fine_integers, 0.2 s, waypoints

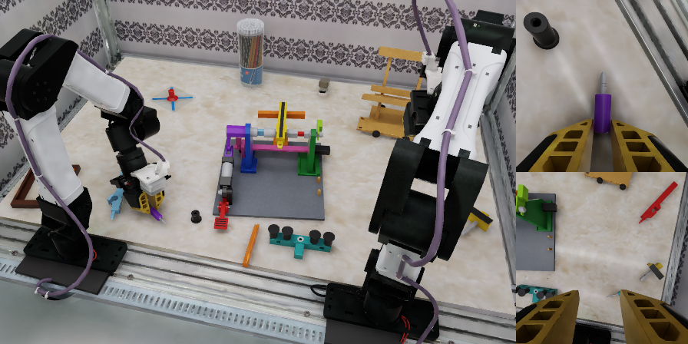R 233 -334 248, 41 7 -91, 18 -98 0, 37. L 136 199 15, -37 -38 -84, -85 50 15, 15. Camera -433 -181 755, 69 17 -70, 23 -97 -1
23348,-33443,24841,-30200,-2778,-6608,3707,13588,19924,1507,13302,-22209,1901,1452

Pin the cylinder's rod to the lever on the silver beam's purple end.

22483,-33305,25353,-30383,-2611,-6426,4758,13575,19968,2444,13328,-22253,1900,0
